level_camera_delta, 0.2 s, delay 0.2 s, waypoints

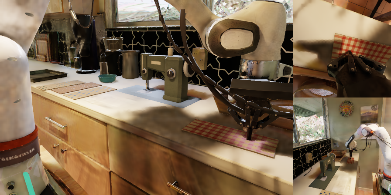R 291 277 536, 4 100 2, -90 3 43, 0. Camera 293, 0 29 96, 100 0 0

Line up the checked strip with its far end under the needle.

R420510540498512505499
